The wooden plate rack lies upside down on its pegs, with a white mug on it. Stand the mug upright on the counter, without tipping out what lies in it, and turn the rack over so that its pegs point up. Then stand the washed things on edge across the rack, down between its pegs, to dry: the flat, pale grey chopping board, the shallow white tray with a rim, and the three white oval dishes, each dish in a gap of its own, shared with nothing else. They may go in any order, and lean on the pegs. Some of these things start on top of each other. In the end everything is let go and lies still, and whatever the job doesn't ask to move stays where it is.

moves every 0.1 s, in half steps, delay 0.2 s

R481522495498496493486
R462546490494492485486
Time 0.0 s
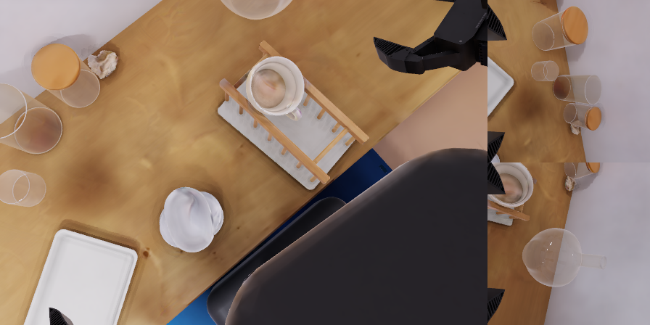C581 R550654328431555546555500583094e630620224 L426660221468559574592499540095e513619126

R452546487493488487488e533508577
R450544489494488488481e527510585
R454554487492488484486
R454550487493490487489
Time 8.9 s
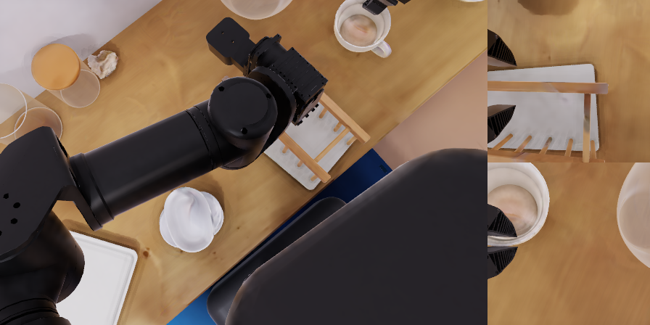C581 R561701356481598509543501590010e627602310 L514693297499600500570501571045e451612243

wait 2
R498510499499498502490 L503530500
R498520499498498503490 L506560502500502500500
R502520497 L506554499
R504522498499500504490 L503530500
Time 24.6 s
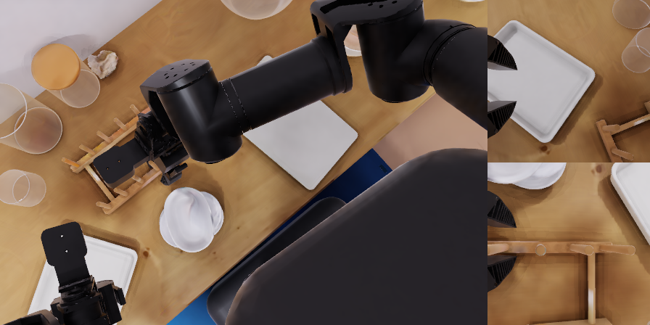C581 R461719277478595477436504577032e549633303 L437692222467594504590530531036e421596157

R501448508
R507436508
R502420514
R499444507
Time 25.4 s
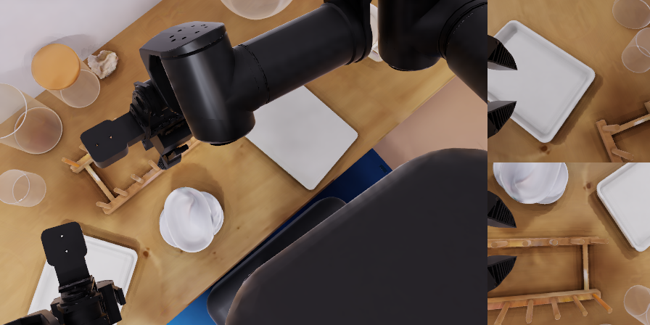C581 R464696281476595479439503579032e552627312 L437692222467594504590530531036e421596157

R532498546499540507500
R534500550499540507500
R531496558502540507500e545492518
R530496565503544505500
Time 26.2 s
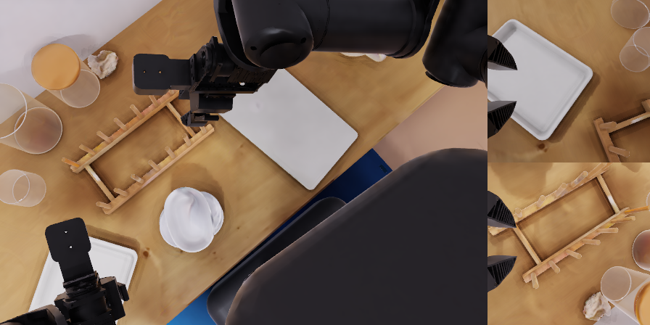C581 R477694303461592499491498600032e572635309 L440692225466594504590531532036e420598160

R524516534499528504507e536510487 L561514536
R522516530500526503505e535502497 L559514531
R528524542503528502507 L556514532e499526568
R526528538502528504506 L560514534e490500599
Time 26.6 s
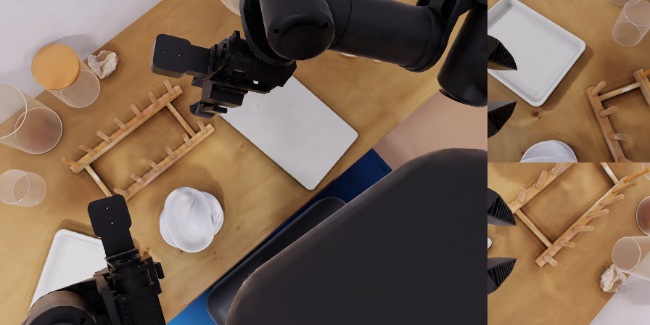C581 R481697309458591506510498599037e579639304 L452694232467594504590530531036e419607172

R527528534500526503505 L551510535
R524528534500526503508e534498496 L547510534
R526530538500528503506e535496497 L550512537
R531534538502526501505 L551510535500504503500
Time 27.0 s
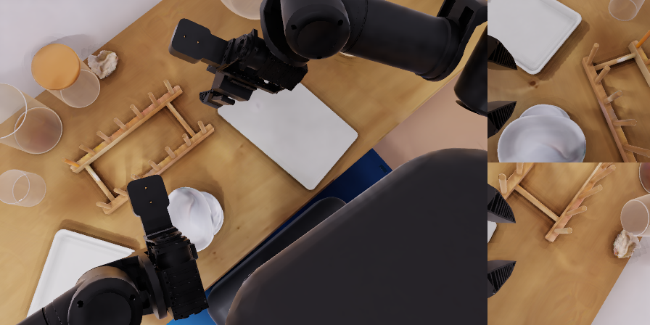C581 R485701316457589515529498596043e585641301 L464697239468595504590529532036e419609190

R525530533500526503507 L548510536e526490602
R527530537500526503506 L551512535
R524528534500524503505 L547510534
R515518520500514503500 L528508520
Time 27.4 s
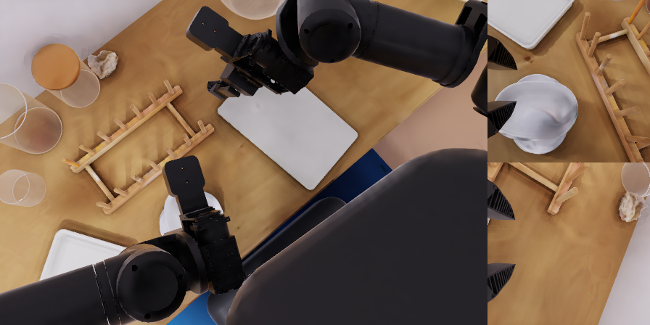C581 R490707324459588523546498589051e591641299 L475699246467594504590530531036e423608210

R513514516499512502507 L522506517
R514514518502514501506 L522506517e523484551
R514514518502514501505 L526506518e525480555
R509512512499510502500 L515504517
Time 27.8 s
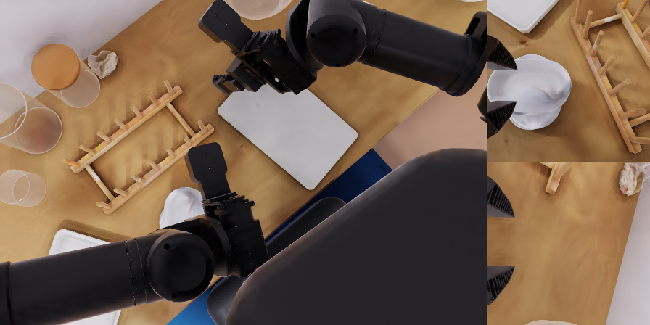C581 R493711328460587528556499583056e593642296 L482700251467594504590530531036e428608221

R507508513500508500500 L513504513
R507506511500506500500 L513504510e518482532
R505506507500506500500 L513502510e519476538
R505506509 L505500509
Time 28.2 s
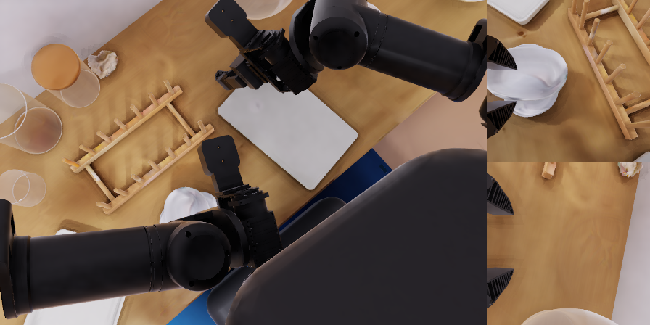C581 R495712330461587531561499579059e594643294 L485701253467594504590531530036e431606228

R504506508502504501500 L507502508
R504504508502506501500 L508504506
R506506505 L509504507e515486522
R503502505 L508502506e514482524
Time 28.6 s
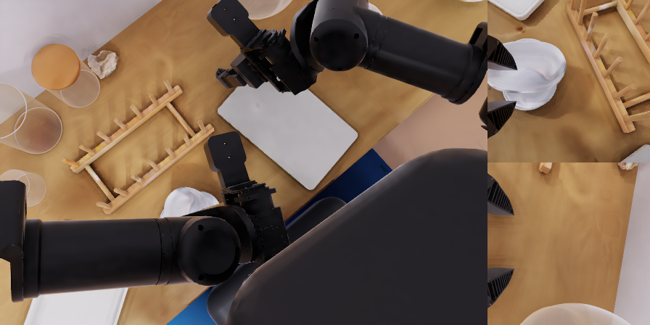C581 R495714332462587532564499577059e594644293 L487701255467594504590531530036e434603233

R502502504 L501498506
R502500504
R502500504
hold
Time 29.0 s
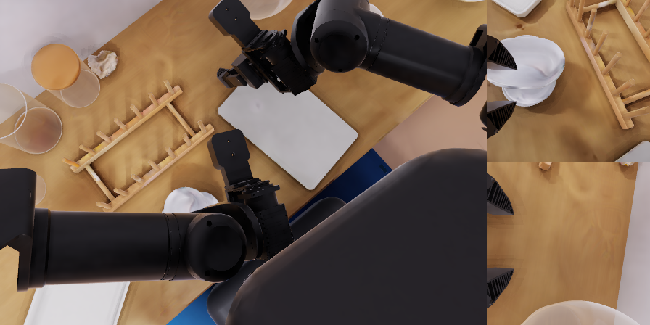C581 R496714332462587532564499576059e594644293 L488701256467594504590531530036e436602236

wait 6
R511528496499504502500 L488528503503498500500
R522554492499508502500 L476556504504498501500
R525554484497506498500 L477550497
R535526479498510499500 L487530497
R545504479499516502500 L493520502
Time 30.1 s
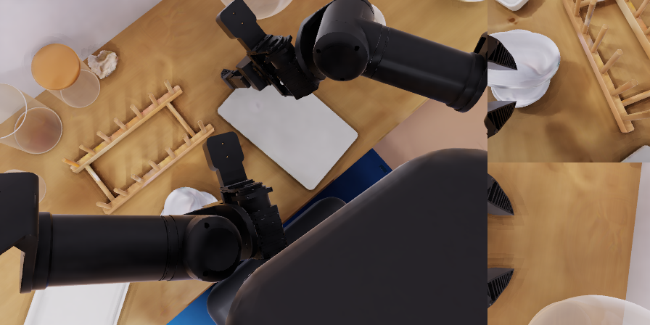C581 R499720332463586534567500574059e596644290 L486707256467594506590530532036e437604236

R559504470497520500500 L496512499502500501464
R562506470498522499500 L500506497502500501464
R560504469498524499500 L501502498500500500473
R559504467498524499500 L501502498498500499491
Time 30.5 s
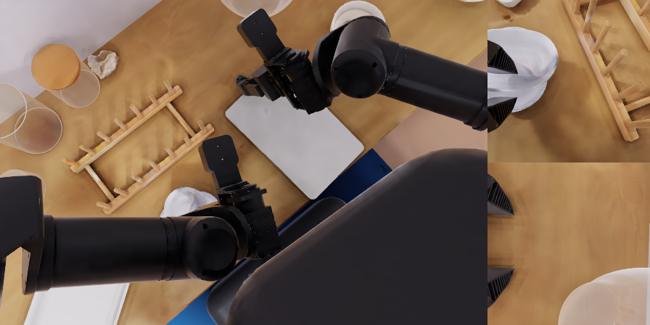C581 R508721330467586539576500565059e603645284 L484711257466594507590530532019e437605235

R556504465497524500500e531502432 L501502498498500499491
R555504462497524500500e529502428 L501502498500500497491
R549504464497522500500 L503472500505498491491
R540504465497518500500 L503442500510496485491
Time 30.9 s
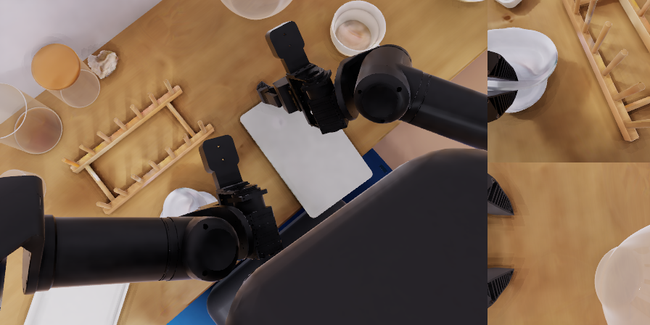C581 R519721325475586544586500551059e610645273 L484711257466594507590530532010e436605234

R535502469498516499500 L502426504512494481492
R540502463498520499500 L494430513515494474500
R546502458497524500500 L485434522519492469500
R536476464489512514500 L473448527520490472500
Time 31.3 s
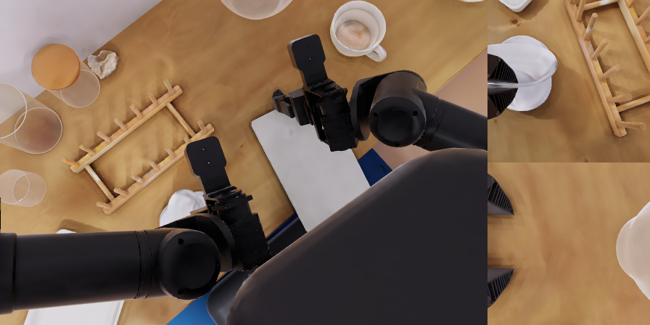C581 R528721320481586547593499538059e615643264 L485701256477597511592518536003e429598228

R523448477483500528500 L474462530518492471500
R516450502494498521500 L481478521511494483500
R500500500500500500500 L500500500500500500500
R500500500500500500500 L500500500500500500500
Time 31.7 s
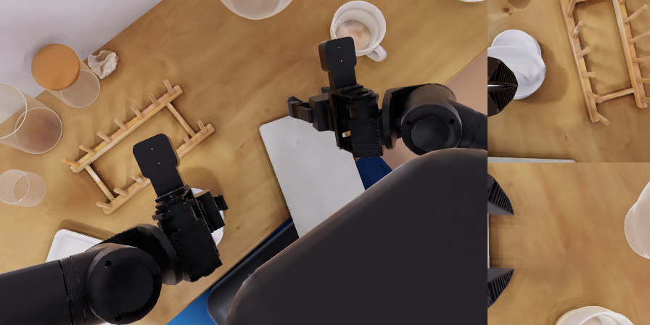C581 R533717315475587542594512531060e622639258 L482692260496598522591495541000e419590213

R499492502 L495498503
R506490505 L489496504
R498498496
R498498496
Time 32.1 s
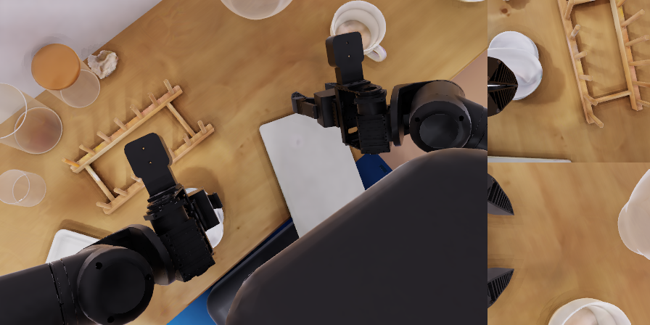C581 R534715316474586543594513531060e624637258 L481692261497597523590493542000e418589212

R497498498
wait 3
L514512496493498509514
L526526490488498519512
L529520492491502511510
L525518491493500509515
L519518495492498514513
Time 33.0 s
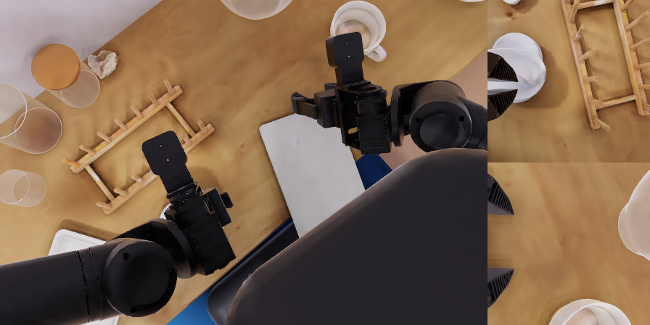C581 R534714316473586543594514531060e624637258 L482694260489598518590502543008e421592218

L529520492490500513510
L515512497495498506500
L512510497496498505513
L511510496495498506512e527500537
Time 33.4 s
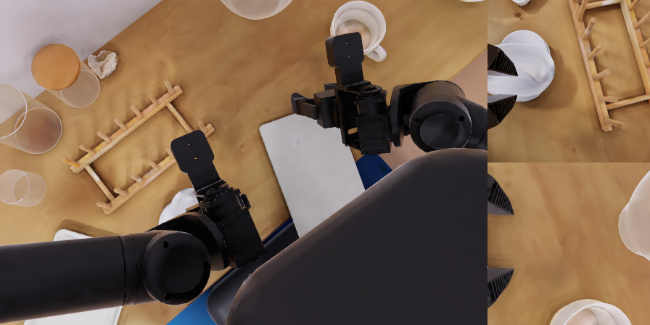C581 R534714316473586543594514531060e624637258 L487697258481597512589512543022e427598227

L515510497495500506510e529498541
L507508498497502508500
L504508495497500508500
L507510495496500505500
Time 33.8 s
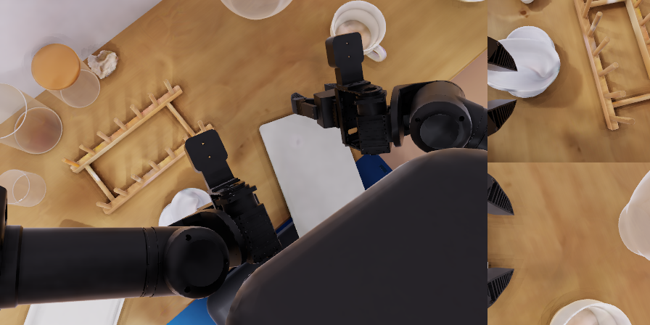C581 R534714315473586543594514531060e624637258 L489699258477597509588517544034e432599232

L508510496496500505500
L507508495496498505500
L505506497
L503502500e507494511
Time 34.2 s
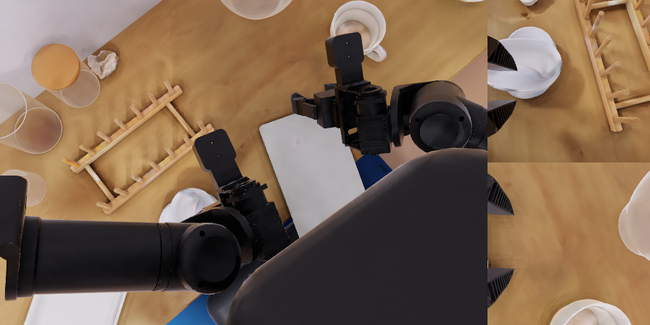C581 R534714315473586543594514531060e624637258 L490700257473596507588521543034e435600235

Le507492511
hold
hold
hold
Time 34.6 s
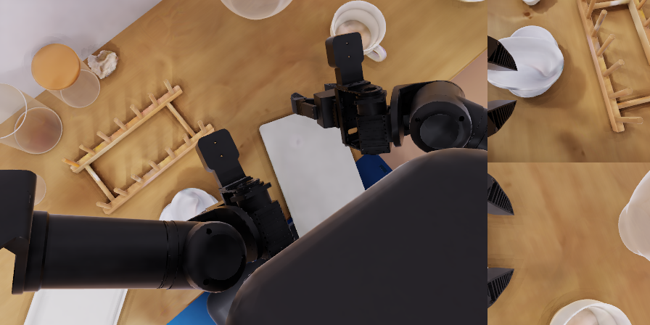C581 R534714316473586543594514531060e625636258 L491701257473596506587522544034e436600237

hold
R521498486494498513500 L493530499498502503500
R541496471487496526500 L486558502495502506500
R553500475489498517500 L486556499495500506500
R554498474490498520494 L490534500
R554494467486496530494 L493522499e497520488
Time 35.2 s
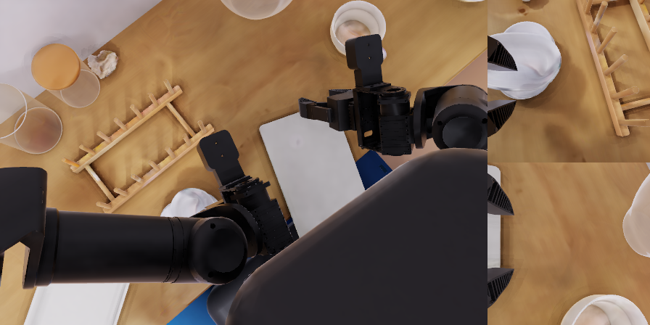C581 R538714312462585537591526532060e632630256 L489707257470595505587525543034e438603237

R574498461484496530492 L496512499500500500465e496518486
R577500461484496530495 L498506499500498500465
R578502462484496530494 L500500503500500500474
R577502461484496530500 L500500500500500500492
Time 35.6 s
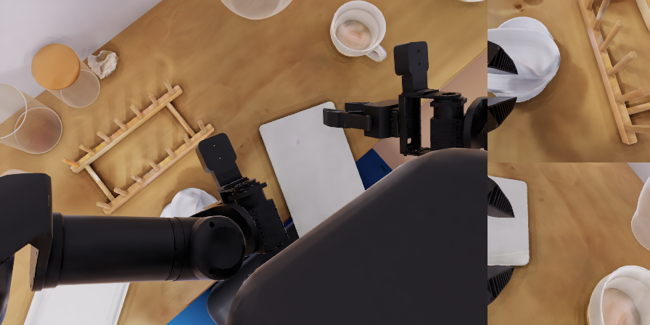C581 R546711305442577527581550531053e641616252 L488711257470595504587526542018e438606236

R575500463484496530495e515460484 L500500500500500500492
R574500461482496529500e509474489 L500500500500500500492
R565502470486498524495 L499470502505498491491
R555504475490498520500 L500440503510496485491
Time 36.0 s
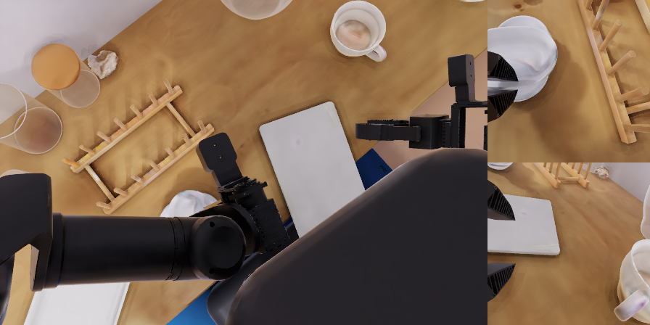C581 R559709296423562516563573527048e646607249 L488711257470595504587526542009e437605235

R549502477490498520500 L499422507514496483493
R534504483491498511500 L502448507510498487495
R530508478490498515500 L489454514514496483500e454466451
R529504467486496530500 L483448522520494472500
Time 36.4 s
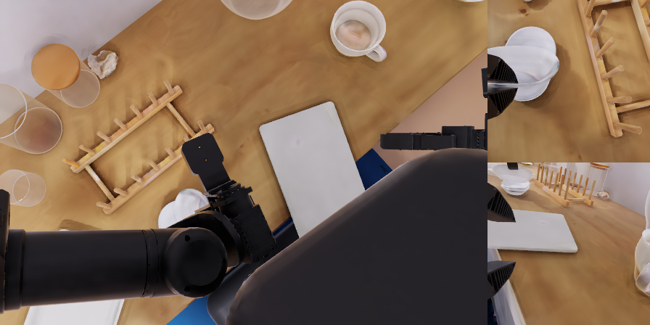C581 R568709291414550510550584521044e646606249 L488701257478597509588515545004e430600229

R528522458482494532500 L469446529522492469500
R512530459482494532500 L467456535522494469496
R489540459484496533500 L464460536524494470496
R473548456484496533500 L461462533522492472496
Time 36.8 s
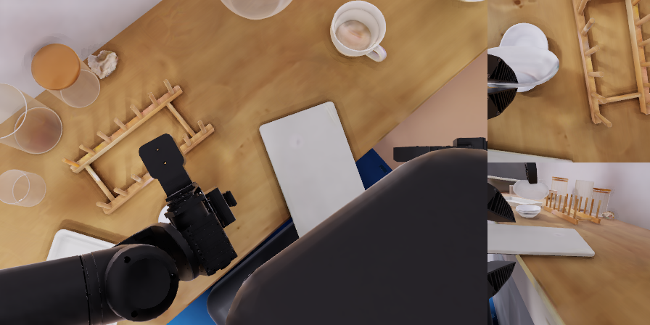C581 R572710284405530502530594514044e643612251 L485693261498598521587491549004e420592215

R463550456482496532500 L464466530521492471496
R461548462482496532500 L462468531521492471496e486490405
R476534476490496520500 L471480520512494484496e494498437
R489518494 L468480528514494483496
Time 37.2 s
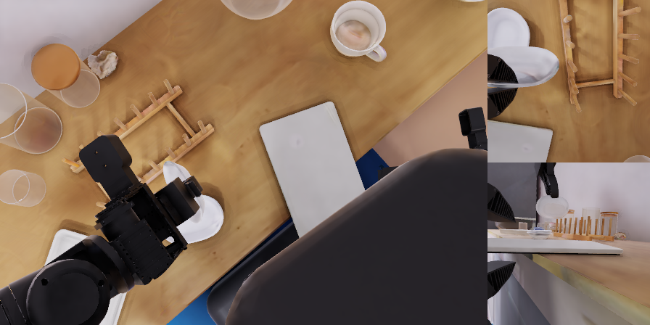C581 R567718274400505497505600503044e632629254 L479685268518591536580464549004e414586196

R505506504 L467478535520496472496
R503502500 L439482548521490471496
L438486553521492471496
L438492553521492473496
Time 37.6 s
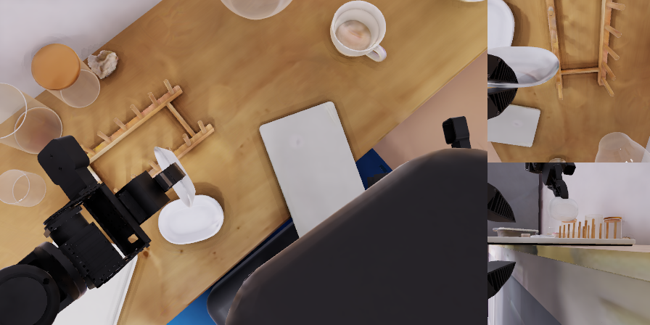C581 R564721273400500495500600499044e625637256 L473682274533582547570445547004e413586184

L445498543515492478496e502520494
L456502534511494483496e503522500
L474498523509496489496
L479500517506498492496
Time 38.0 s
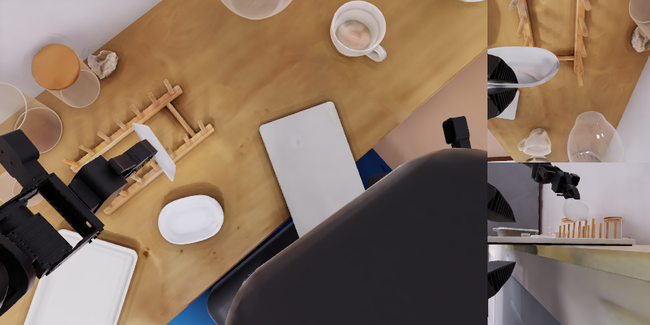C581 R564721273400500495500600500044e625637256 L463680283544568559556428541004e413587182

L485498519506500489496
L480498519507498491496
L485500516506498492496
L487500513504498495496
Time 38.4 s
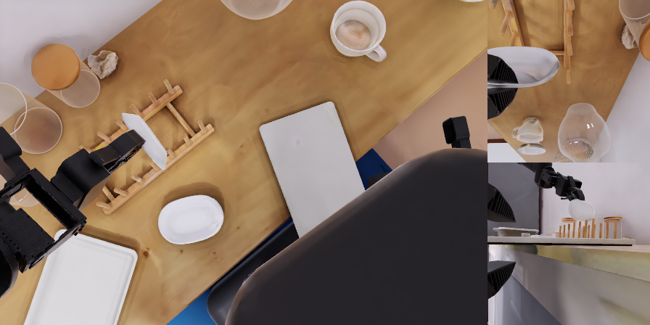C581 R564721273400500495500600500044e625637256 L459680286548562562550423539004e413589182

L490498513504500495496
L493496509
L493498509502500497496
L494496511504498495496
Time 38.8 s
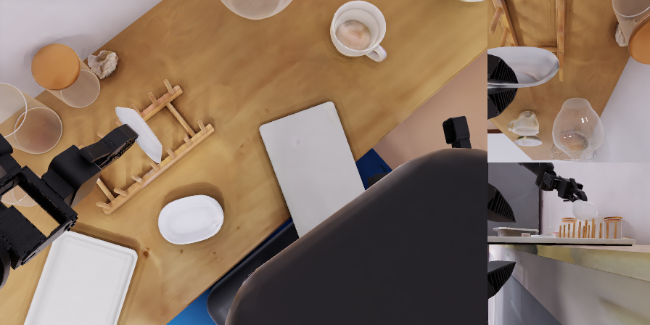C581 R564721273400500495500600500044e625637256 L456680289550558565546419536004e413590184

L494498511504498495496
L497498508
L499498504
L502496504
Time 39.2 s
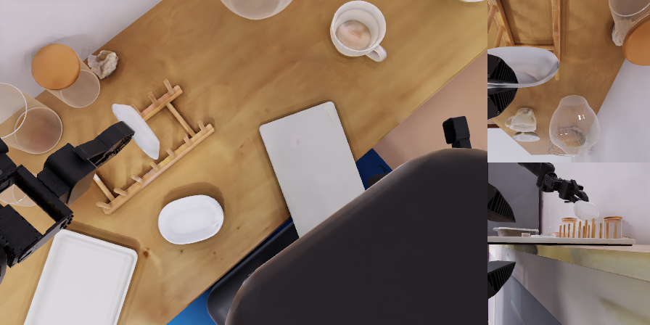C581 R564721273400500495500600500044e625637256 L455680290550555566544417536004e414591185

L502496504
L502496504
L500498503
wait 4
L501528496503498502496
L499558494506494505496
L501556488502494504496
L504558488
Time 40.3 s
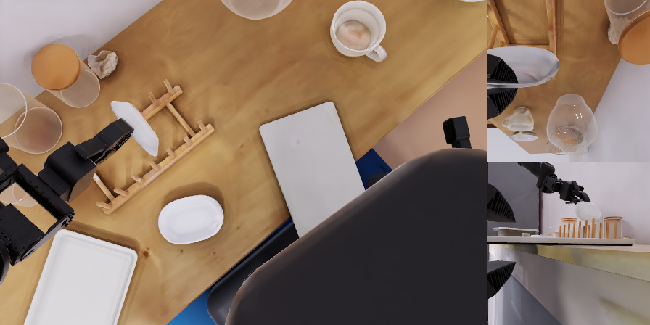C581 R564721273400500495500600500044e625637256 L454682291549554569544417533004e414592186

L500566497501500498497
L502556494
L499546494502500494496e512538507
L499538502509500489496e514546508
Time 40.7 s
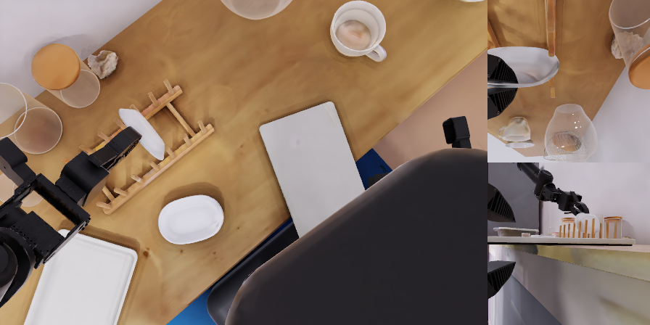C581 R564721273400500495500600500044e625637256 L455693290548553570544416533004e415599189

L500534497506498492497
L500524497
L499508502501500498522
L499504502500500500522
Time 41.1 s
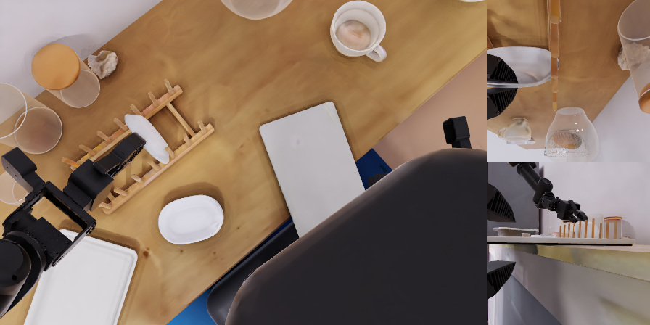C581 R564721273400500495500600500044e625637256 L455700290550547572539413530004e417605191

L497502498499500502519
L500502497499500502508
L497502498
L497502498
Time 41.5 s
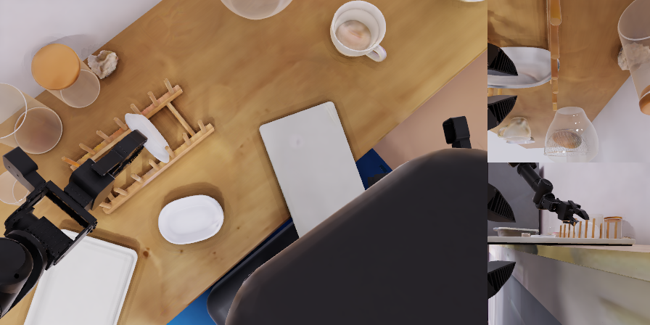C581 R564721273400500495500600500044e625637256 L455701290551547572539413529023e418606191

L497502498
hold
L486482469494496501500
L474462439490492500500
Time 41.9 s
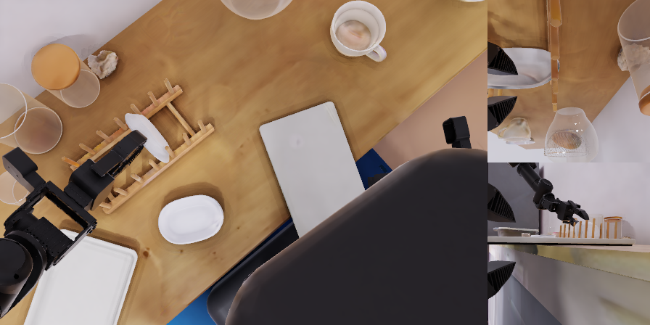C581 R564721273400500495500600500044e625637256 L455701290551547572539413529025e417605190

L489466443482484501500
L520476462473478502500
L542476472472478500500
L538476471474478500500
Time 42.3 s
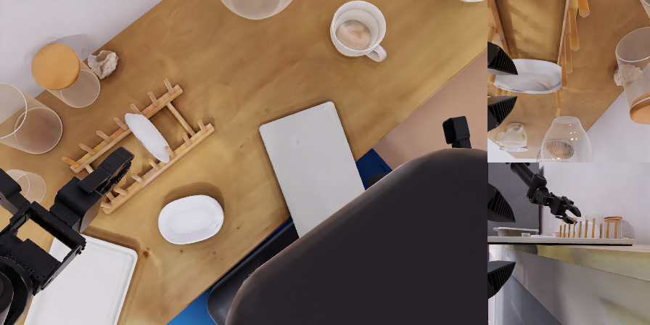C581 R564721273400500495500600500044e625637256 L450697281544554571538416540025e416600180

L537476473474478500500
L537478473473478502500
L537480476473478502500e505508481
L538486474473478502500e506514492
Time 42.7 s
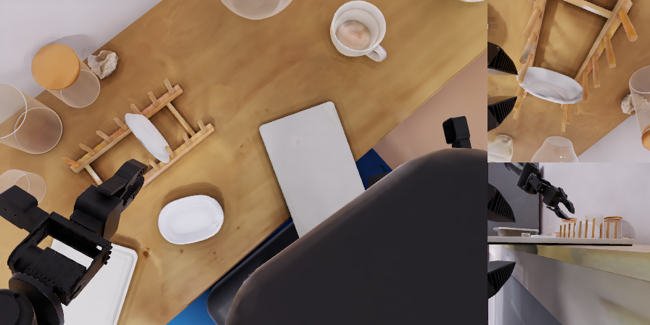C581 R564721273400500495500600500044e625637256 L458694274530571563529430565025e416597172

L538500471473478502512
L541510471472478500512
L541522471472478500523
L541530471472478500517
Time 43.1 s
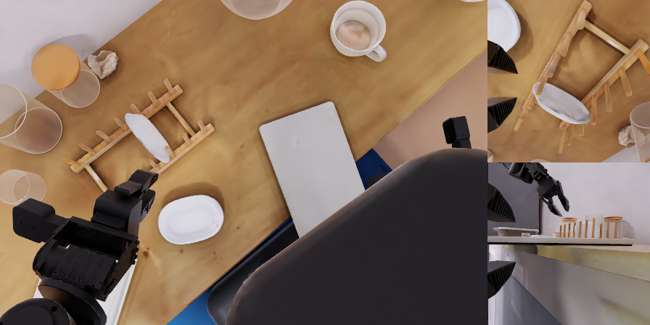C581 R564721273400500495500600500044e625637256 L462692269519583553520444580027e417599171

L539536470472478500526
L539536473472478500518
L538538471472478500526
L538538471472478500519e531560558
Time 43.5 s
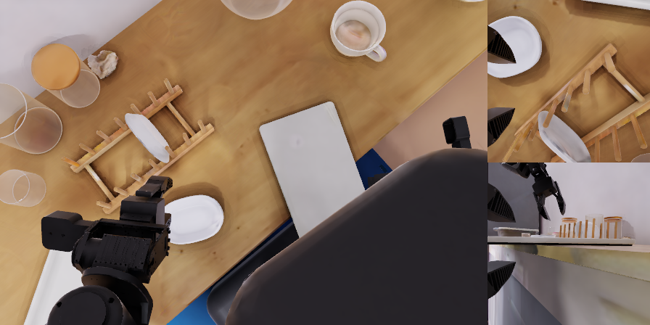C581 R564721273400500495500600500044e625637256 L468699262508594534504465594056e418607183

L534542470470478502526e536562554
L534542473473478502518
L524526486484486500512
L512526494490492500508
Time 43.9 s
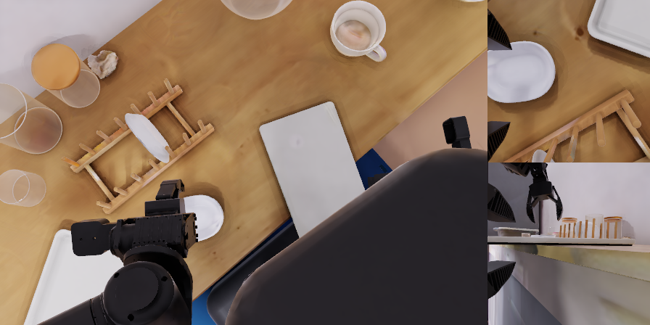C581 R564721273400500495500600500044e625637256 L474707256502599515488485598083e423617195

L504530498490492500500
L505530497490492500500
L504524498492494501500
L504520498494496501500e517522498
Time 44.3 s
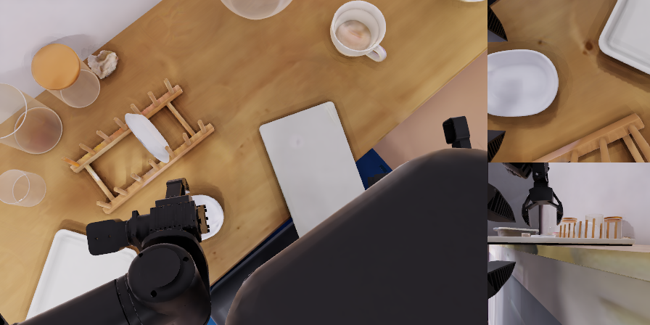C581 R564721273400500495500600500044e625637256 L476712254501600508482493598093e427622200

L504516501496496499500e515522494
L505514497496496499500
L504510498496496499500
L506510499
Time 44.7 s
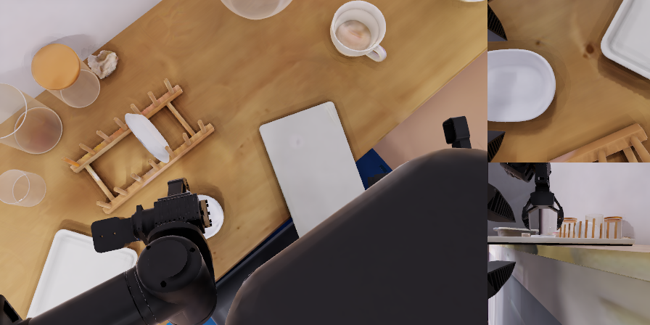C581 R564721273400500495500600500044e625637256 L476716254500600503478497598094e430626200

L503512500497498500500
L506510499497498500500
L506506499
L504504498
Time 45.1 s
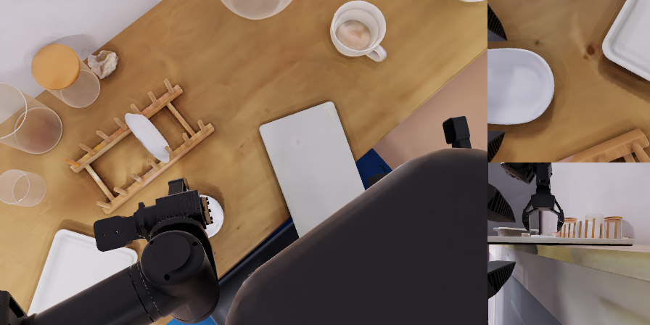C581 R564721273400500495500600500044e625637256 L476718254500600501477499597094e432627201

hold
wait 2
L504504501
L503508502
L502510504
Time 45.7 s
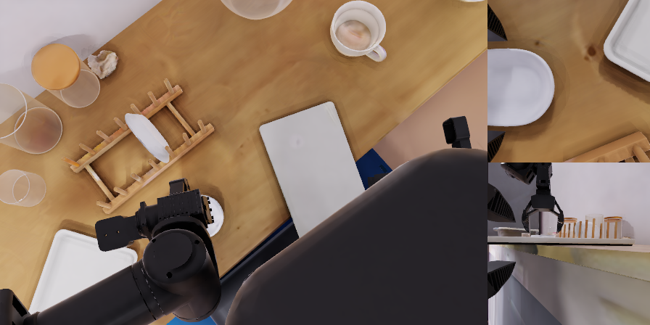C581 R564721273400500495500600500044e625637256 L477719254500600500476500597094e432628201

L500508503
L502504501500498500485
L503502502500498500485
L503500502500500500487
